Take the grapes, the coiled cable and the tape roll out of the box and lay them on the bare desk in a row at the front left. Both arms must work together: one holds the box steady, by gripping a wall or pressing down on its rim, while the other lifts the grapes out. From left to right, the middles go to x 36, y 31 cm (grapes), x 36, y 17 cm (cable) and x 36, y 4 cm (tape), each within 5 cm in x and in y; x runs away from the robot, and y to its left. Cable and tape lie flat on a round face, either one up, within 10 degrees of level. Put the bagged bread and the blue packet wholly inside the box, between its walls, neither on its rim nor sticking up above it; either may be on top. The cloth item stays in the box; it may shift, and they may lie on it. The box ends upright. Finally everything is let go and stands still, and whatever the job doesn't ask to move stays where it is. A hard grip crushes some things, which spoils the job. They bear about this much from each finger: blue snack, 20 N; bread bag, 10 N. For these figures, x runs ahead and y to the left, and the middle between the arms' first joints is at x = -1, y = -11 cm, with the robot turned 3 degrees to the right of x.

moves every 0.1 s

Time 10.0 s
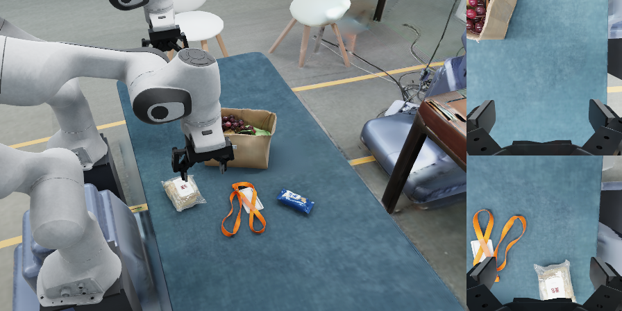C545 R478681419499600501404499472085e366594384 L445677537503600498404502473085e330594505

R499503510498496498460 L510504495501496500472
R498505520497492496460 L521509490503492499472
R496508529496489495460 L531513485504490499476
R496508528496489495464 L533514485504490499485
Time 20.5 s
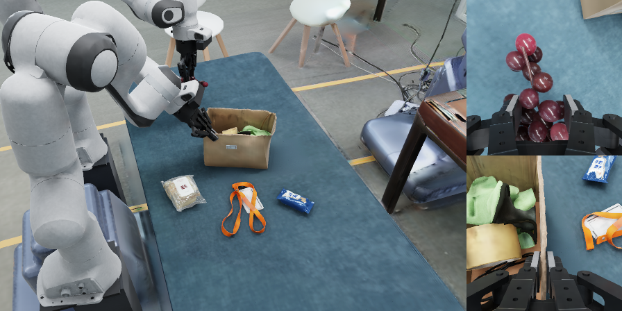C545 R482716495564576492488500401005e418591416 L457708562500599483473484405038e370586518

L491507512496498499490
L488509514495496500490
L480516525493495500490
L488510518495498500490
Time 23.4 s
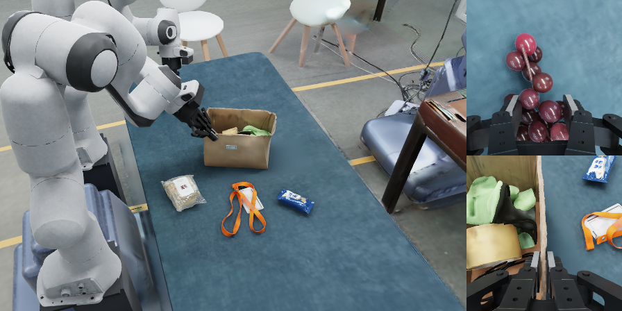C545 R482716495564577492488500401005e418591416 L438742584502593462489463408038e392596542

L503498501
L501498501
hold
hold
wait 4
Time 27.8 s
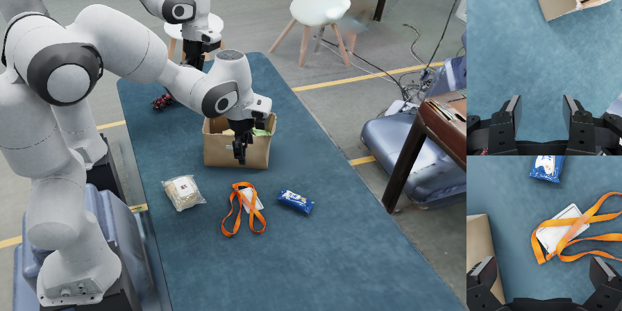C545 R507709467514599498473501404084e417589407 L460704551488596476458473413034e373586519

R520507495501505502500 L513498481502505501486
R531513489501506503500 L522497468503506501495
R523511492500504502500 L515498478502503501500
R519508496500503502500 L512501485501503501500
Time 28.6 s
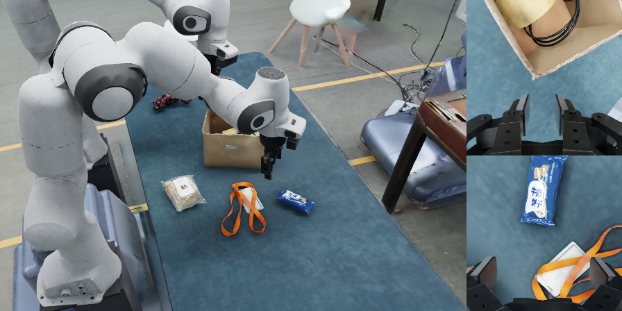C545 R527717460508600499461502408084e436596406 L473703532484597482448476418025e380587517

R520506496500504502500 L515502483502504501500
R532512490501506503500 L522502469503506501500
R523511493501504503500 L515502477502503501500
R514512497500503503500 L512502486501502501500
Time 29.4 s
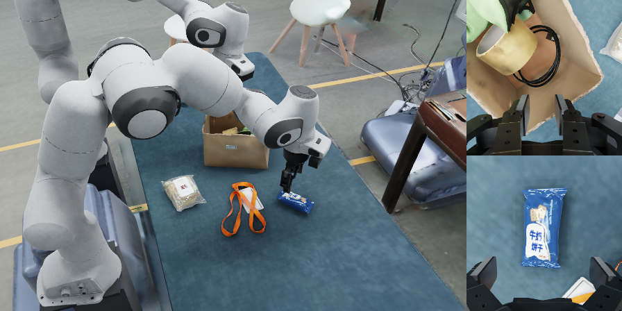C545 R542727454502600500450501413084e450605407 L484704515481597488440479423025e389590517

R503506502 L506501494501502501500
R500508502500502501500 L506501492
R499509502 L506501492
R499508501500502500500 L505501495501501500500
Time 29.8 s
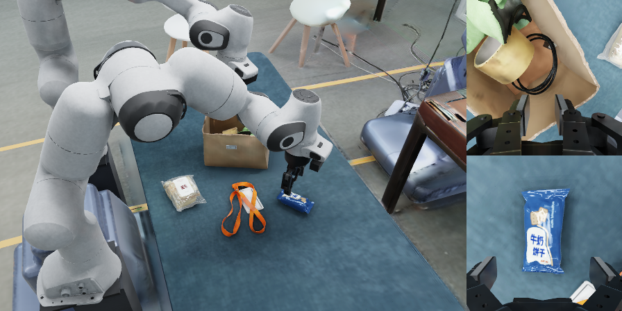C545 R543731454501600500448500415084e453607407 L487704512480597489438479424025e391590517

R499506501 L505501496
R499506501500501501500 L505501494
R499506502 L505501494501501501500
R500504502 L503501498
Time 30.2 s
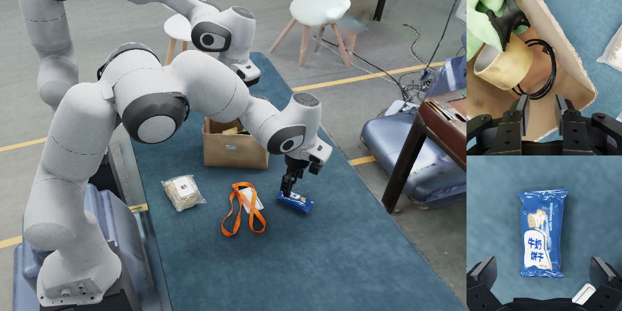C545 R542733454500600500447500415084e454608407 L488704510480597490437479425025e392591516

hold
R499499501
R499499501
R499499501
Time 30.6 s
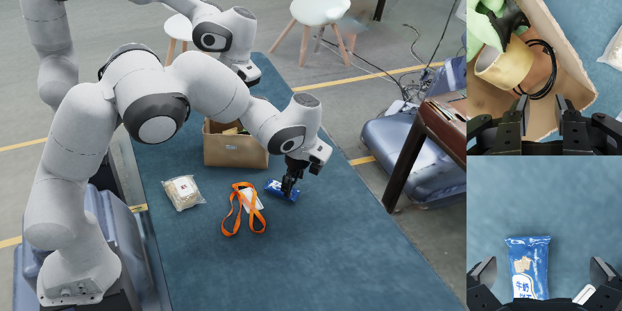C545 R543734454500600500447500415084e454608407 L488704510479597490437479425025e393591516

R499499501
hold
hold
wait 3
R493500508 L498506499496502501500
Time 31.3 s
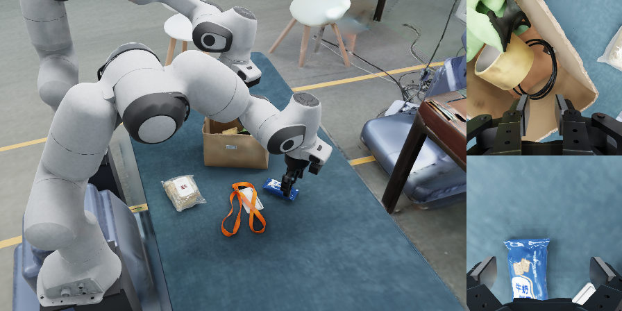C545 R542733455500600500447500415084e454608408 L488705510479597490437479426025e394591517

R486500515 L497512498493504503500
R478500524500498500500 L495520496489506506500
R477500527501497499500 L496522496488508507500
R484500518501498499500 L498515496491506505500
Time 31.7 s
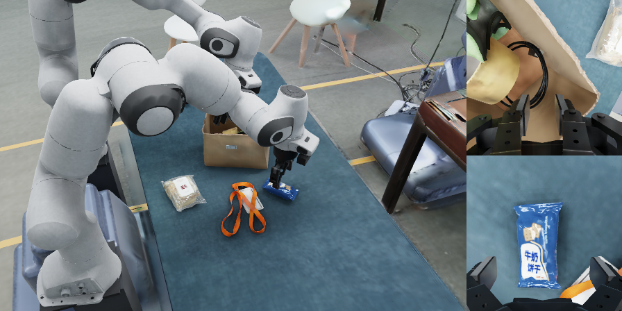C545 R534733464500600500449500414084e451606410 L486713508470593479433464435025e401594520

R489501512500498500500 L498516496491506504500
R490500510 L494519494488507505500
R493500509 L492525492490505505500
R497500505 L495523495496502502500
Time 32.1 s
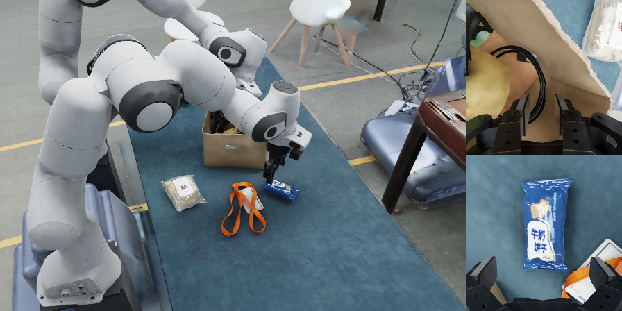C545 R530733468499600500451500413084e450606412 L484722507462588470431452446025e408599523

R502500498 L495513493
R502500497 L494508493
L494510497
L495509497
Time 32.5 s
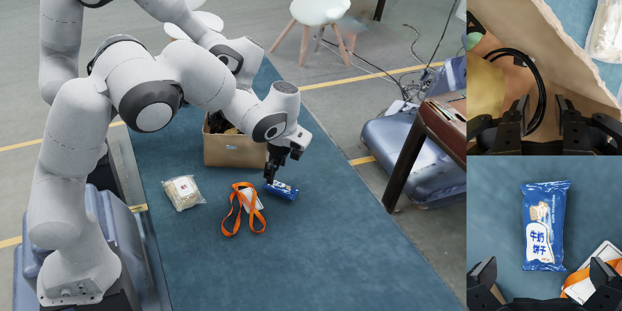C545 R530733468499600500451500413084e450606412 L482726505462588471431452446025e409599522

L497508496
L498504497
L498504497
L498505497
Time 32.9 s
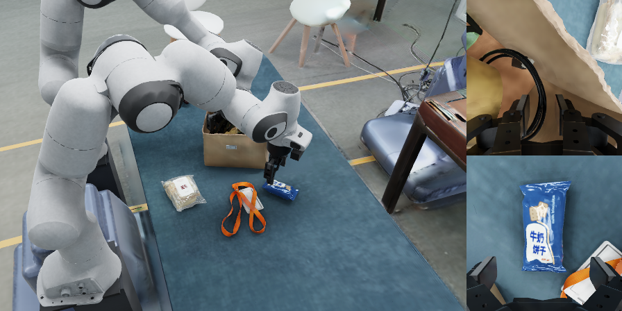C545 R531733468499600500451500413084e450605411 L481728504462588471431452446025e409599522

L497507497
L498506497
L499503498499500500475
L500500499499500500475
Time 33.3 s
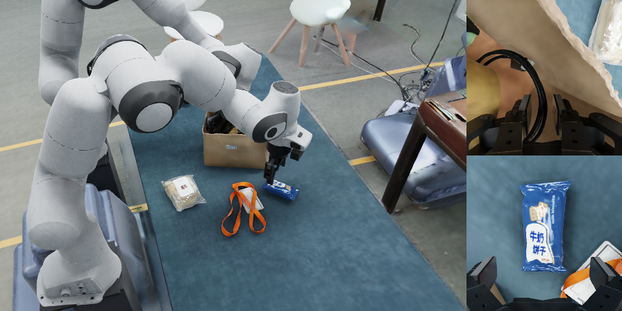C545 R531733468499600500451500413084e450605411 L480730504462588471431452446021e410600522

L500500499499500500479
L500500499499500500488
L500501500500500499492
L500500500500500500492
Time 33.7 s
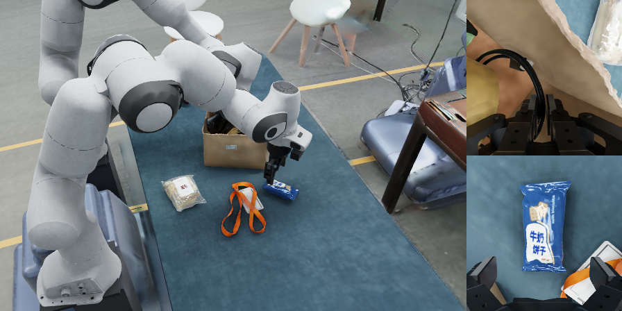C545 R531733468499600500451500413084e450606411 L480730503462588470431452446008e410600522

L500500500500500500492
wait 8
L502493500499501501492
L504486501499502503492
L504479504498503510492
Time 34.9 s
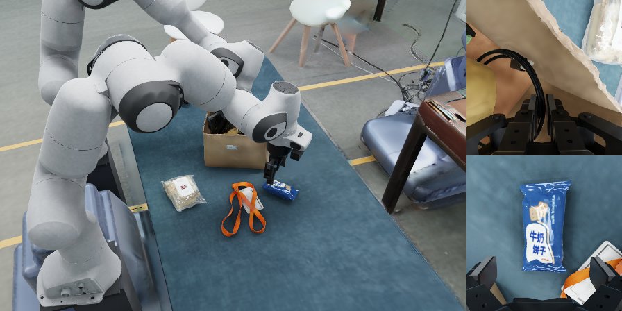C545 R531733468499600500451500413084e450606411 L481726503458586470432448448008e411601523

L502479508498505515492
L502480510497507518492
L504480509498506517492
L503468506499504512492
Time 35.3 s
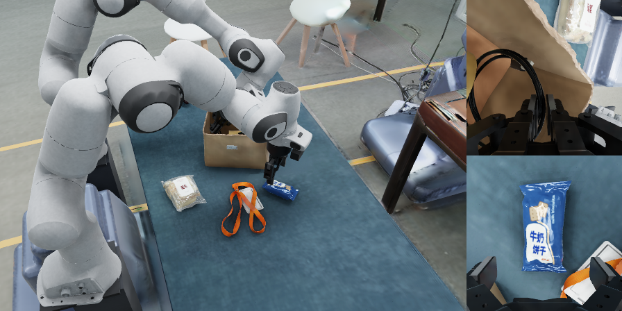C545 R531733468499600500451500413084e450606411 L481717507438573471442432456008e419607525

L503459504500502506492
L501450501502500501492
L500448500505498499492
L501449500511494497492
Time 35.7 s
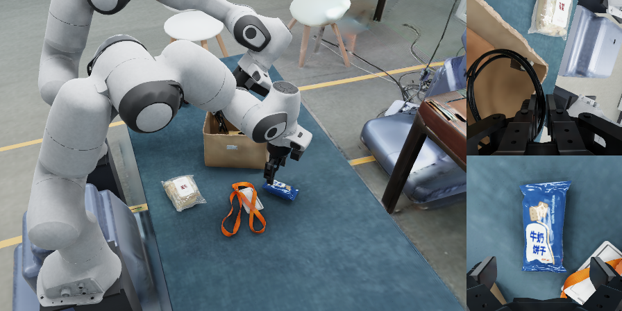C545 R531733468499600500451500413084e450606411 L483698507437573473443434451008e415604524

L501449501515492496492
L497462505516491495492
L492474507516490495492
L485496512515489494492
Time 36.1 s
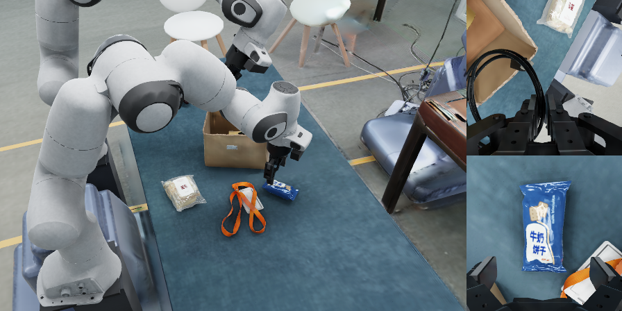C545 R531733468499600500451500413084e450606411 L482683509446582483447451430008e403596519

L483505515515490493492
L480509516515490493492
L480509516515489493492
L481509516514489492492
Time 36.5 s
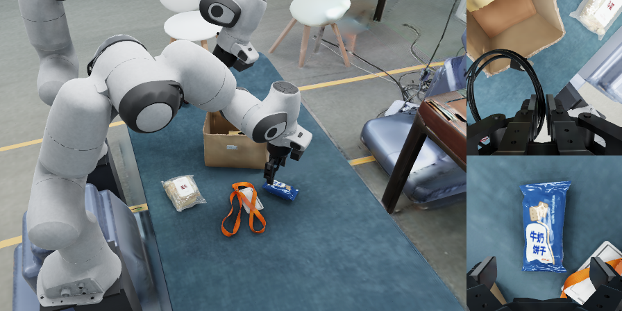C545 R531733468499600500451500413084e450606411 L477685515455589492455470416008e392590517

L480509516514489492492
L481509516515489492492
L481509516515489492492
L481511516515489492492
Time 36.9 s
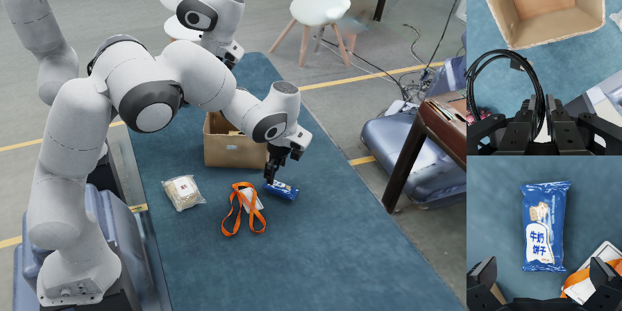C545 R531733468499600500451500413084e450606411 L469689522467594506469495405008e377587514

L481513516514489492492
L482520515513489491492
L483526514513489490492
L485532514512490490492
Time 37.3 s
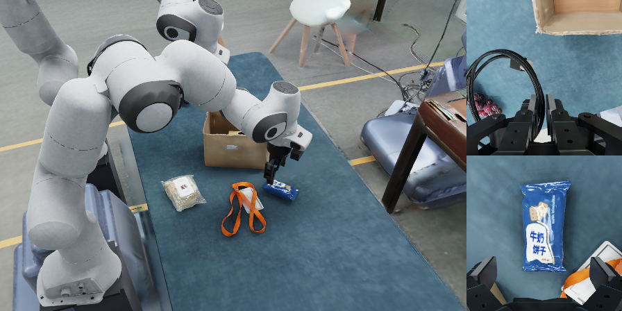C545 R531733468499600500451500413084e450606411 L462697528478596518486516402008e368586511

L487533512510490490492
L491524509507493492492
L491524509507494492492
L490527509508492491492
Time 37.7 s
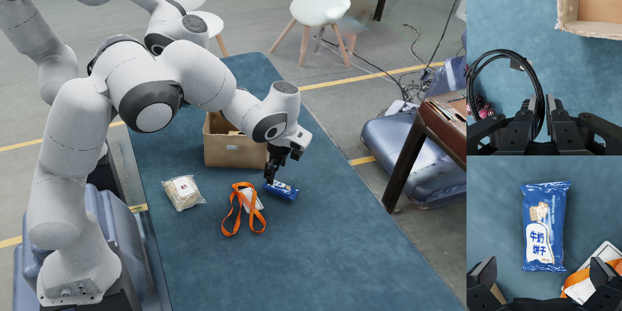C545 R531733468499600500451500413084e450606411 L459708532487596526500527404008e365586510

L490527508507493492492
L490529509507493492492
L493528511509491491492
L491528509508493493492
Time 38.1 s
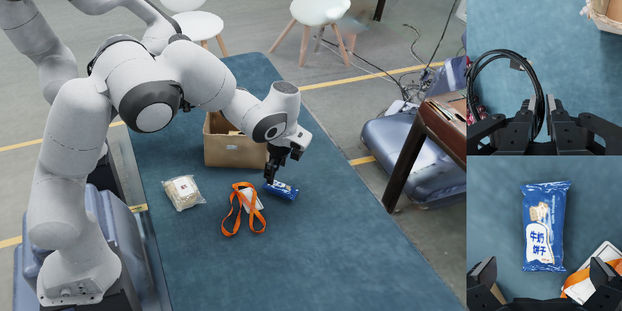C545 R531733468499600500451500413084e450606411 L456718535493594534514535407008e367586509

L490529508507494492492
L492527510508492490492
L491526508507493492492
L492530505505494494492
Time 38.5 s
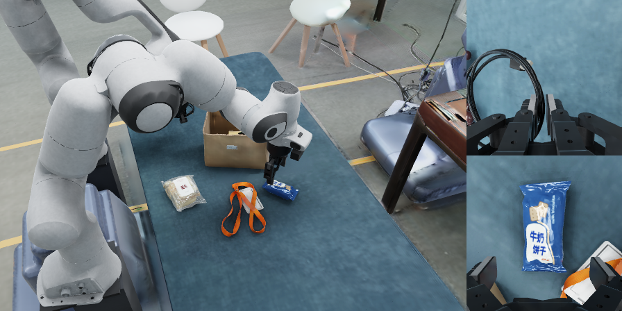C545 R531733468499600500451500413084e450606411 L451731538500590543529541414008e376587512

L497526507505495494492
L496527506505496495492
L497524502502498497492
L501515502
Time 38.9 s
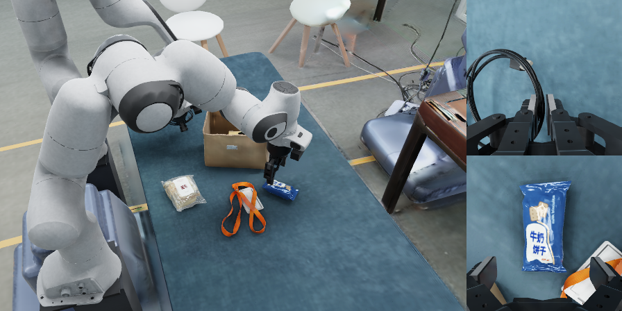C545 R531733468499600500451500413084e450606411 L450740540503588547535543417008e387589518

L501513501
L498512501
L500509500
L500507500
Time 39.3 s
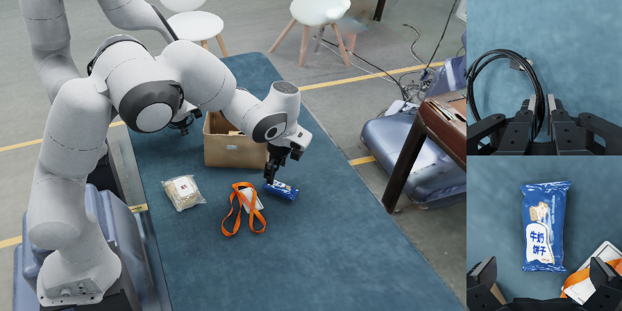C545 R531733468499600500451500413084e450606411 L450745540503588547535543417008e392591522

L499507501
L499508501
L499508500
L500505500
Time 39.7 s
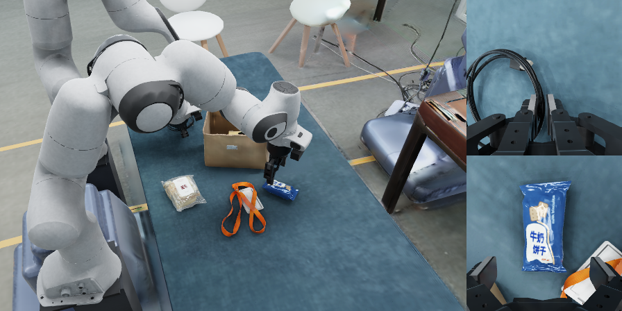C545 R531733468499600500451500413084e450606411 L450748540503588547535543417008e395592524

L499503500
hold
hold
hold
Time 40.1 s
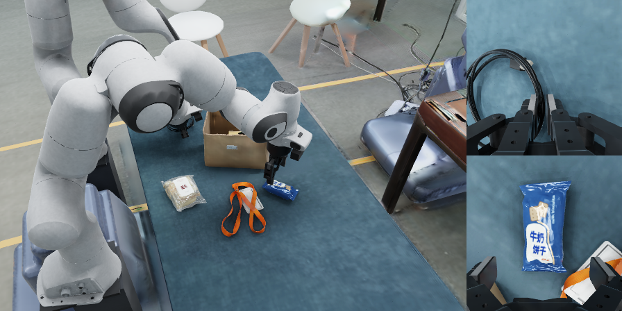C545 R531733468499600500451500413084e450606411 L450748540503588548535543417008e395592524

L499500499500500500532
L499500499500500500532
L499500500500500500531
L500500499499500500522
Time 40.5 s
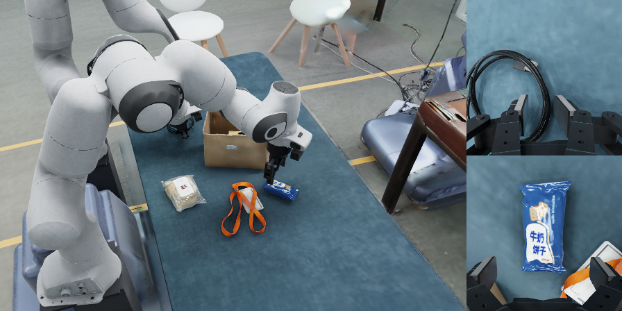C545 R531733468499600500451500413084e450606411 L450748540503588548535544417031e395592524

L500500499500500500513
hold
hold
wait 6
L499489497
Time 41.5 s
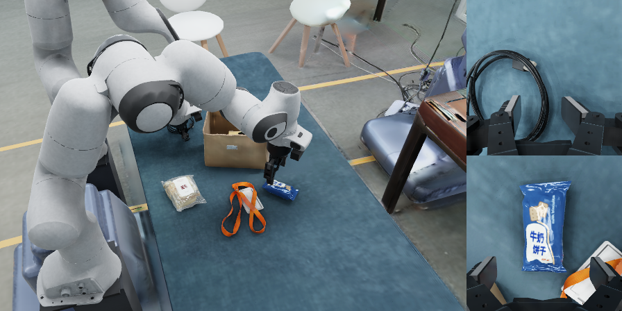C545 R531733468499600500451500413084e450606411 L450748540503588548535544417040e394592523

L499477494
L503465493499506502500
L505462494498511504500
L507469497496514506500
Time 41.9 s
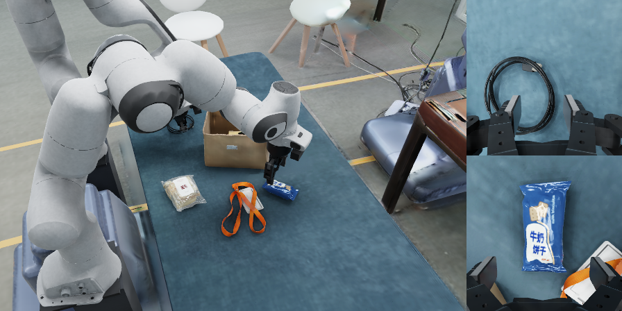C545 R531733468499600500451500413084e450606411 L451737537504588546527544414040e382588515

L508474498496516507500
L509477498496517507500
L509477498497517507500
L509476499497517507500
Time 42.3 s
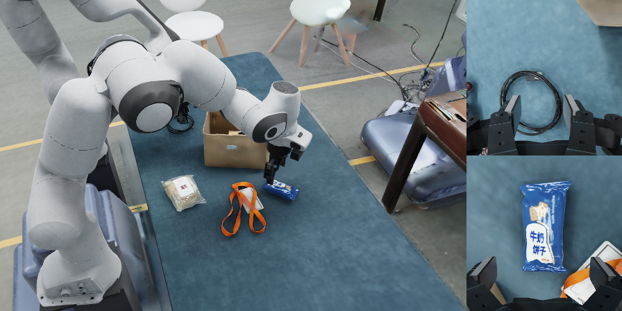C545 R531733468499600500451500413084e450606411 L455726536505591540497540409040e371586510

L509475499497517507500
L510475499496517507500
L510475499496517507500
L509476498496517507500
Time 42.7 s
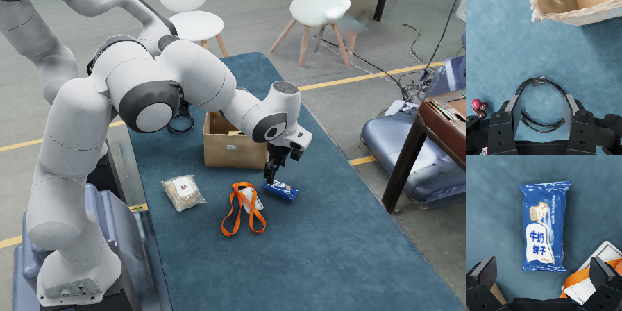C545 R531733468499600500451500413084e450606411 L459717535505594534470534411040e364586509

L510475499497517507500
L510476498497518507500
L510476499496518507500
L512479497496517506500
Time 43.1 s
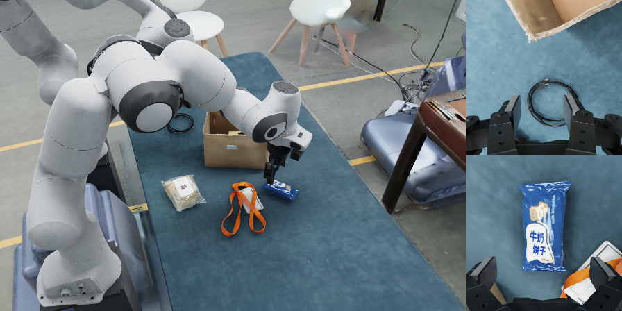C545 R531733468499600500451500413084e450606411 L462709534503596529447527419040e360586510

L514481497496517506500
L518486495497518505525
L521489494496518505525
L524494494496518504522
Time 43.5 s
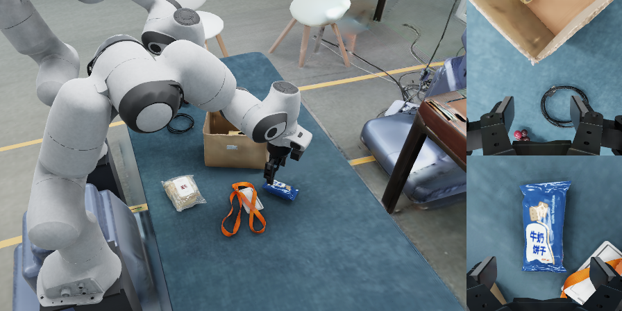C545 R531733468499600500451500413084e450606411 L470703531503597523424517438056e364586512

L525496492496518504513
L527498492496518503500
L527498491496518503500
L528498492496518503500
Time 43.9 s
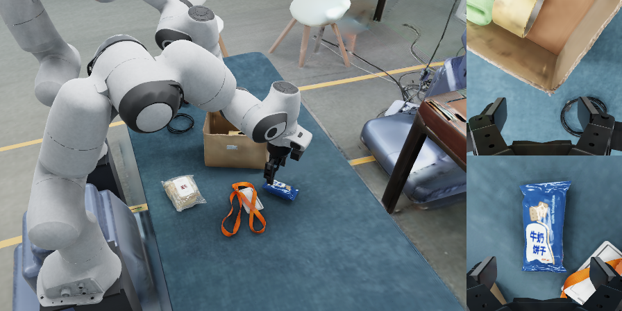C545 R531733468499600500451500413084e450606411 L480703527503599517409510460065e373586514

L528498492496518503500
L528498492496518503500
L525498493497517503500
L517498496498511502500
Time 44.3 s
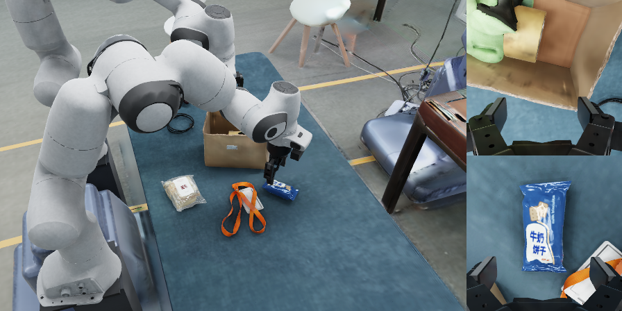C545 R531733468499600500451500413084e450606411 L490703523502599511402504483065e382588515

L514498497498508501500
L513497498498508501500
L513497497498508501500
L512498498499507501500
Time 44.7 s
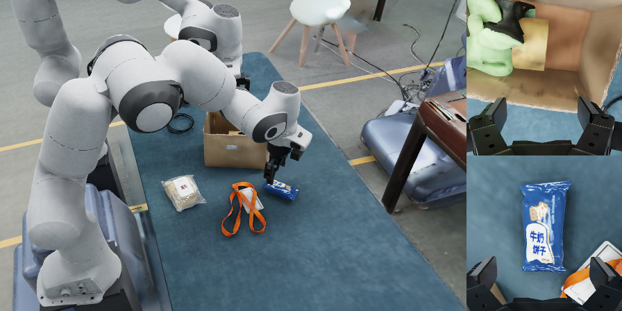C545 R531733468499600500451500413084e450606411 L494703521501600509400502493065e386589515

L509499499499505501500
L508498499499504501500
L508498499499505500500
L509498499499505500500
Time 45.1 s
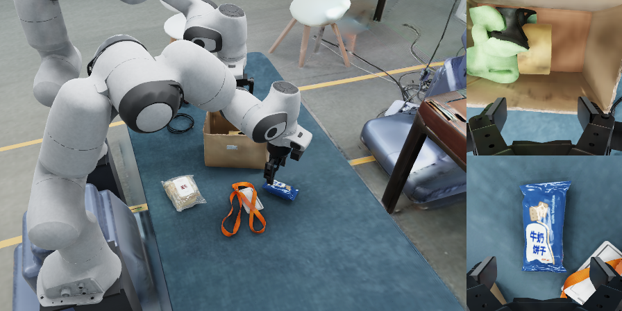C545 R531733468499600500451500413084e450606411 L497703520500600507400500500065e389589515

L507498499499504500500
L506498500
L503498501
L501498502
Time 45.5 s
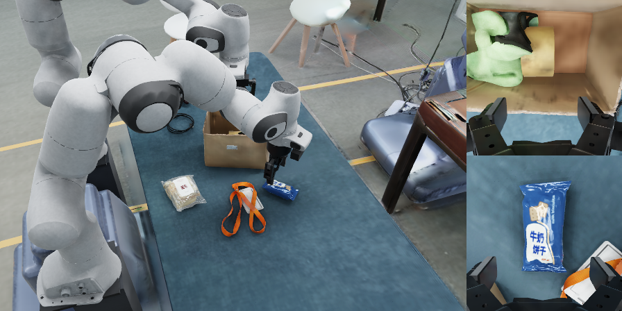C545 R531733468499600500451500413084e450606411 L499703519500600506400500504065e390590515

L501498502
L501498502
L501498502
L501499502
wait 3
R500510500 L501510496498500500500
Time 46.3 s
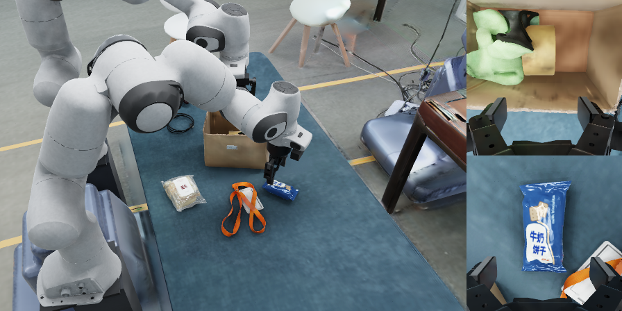C545 R530734468499600500451500413084e450606412 L499702520500600506400500504065e391590515

R500521500500499500500 L502521492496500499500
R501528500 L503534490495500499500
R502527499 L503538491496499499500
R502512500 L502522495
